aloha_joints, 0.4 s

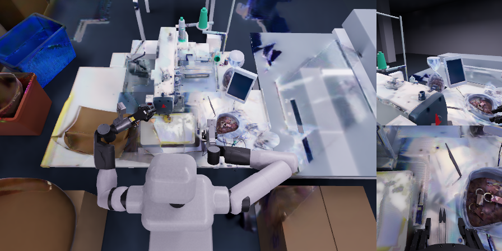R joints 81 60 -110 -134 105 -5 -72, 423 -160 82, 77 0 -64, 1 -100 0, 46. L joints -6 29 -11 -113 -28 35 -55, 471 157 254, 59 -80 -10, -80 -60 0, 19. Camera -109 -28 1208, 45 -1 -89, 1 -100 1
[-0.111, 0.511, -0.194, -1.978, -0.486, 0.606, -0.954, 0.28, 1.417, 1.041, -1.923, -2.337, 1.834, -0.084, -1.250, 0.65]

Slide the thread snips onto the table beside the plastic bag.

[-0.111, 0.511, -0.192, -1.981, -0.493, 0.606, -0.963, 0.28, 1.421, 1.040, -1.926, -2.337, 1.835, -0.085, -1.250, 0.66]
